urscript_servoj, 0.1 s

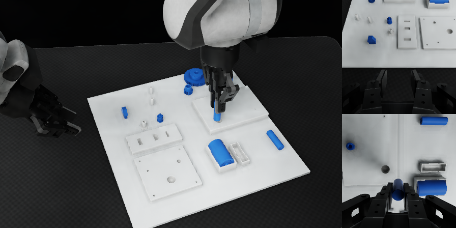R joints 10 16 3 -129 -2 139 42, 495 -136 98, -12 -4 -99, -95 -30 13, 15. L joints 31 7 -30 -149 -73 143 93, 444 168 108, 20 -61 -76, -95 -31 1, 34. Camera -119 -2 700, 70 -4 -72, -5 -100 0
servoj([0.1760, 0.2879, 0.0558, -2.2574, -0.0428, 2.4184, 0.7378]) # right
rq_move(209) # right
servoj([0.5371, 0.1265, -0.5182, -2.5935, -1.2744, 2.5039, 1.6317]) # left
rq_move(153) # left

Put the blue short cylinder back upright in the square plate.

servoj([0.1556, 0.3395, 0.0562, -2.2031, -0.0242, 2.4146, 0.6914]) # right
rq_move(254) # right
rq_move(152) # left
